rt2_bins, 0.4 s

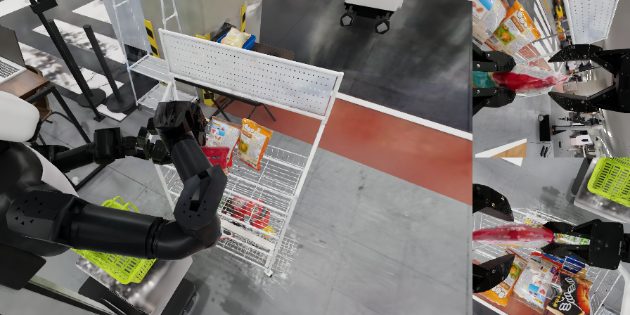R 443 -275 307, 25 0 -97, 88 42 23, 62. L 439 -238 245, 36 -91 -19, -93 -33 -19, 16. Camera -28 -662 1043, 54 29 -79, 47 -88 0

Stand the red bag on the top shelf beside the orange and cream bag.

0 130 129 119 128 128 129 96 128 128 128 128 128 128 255
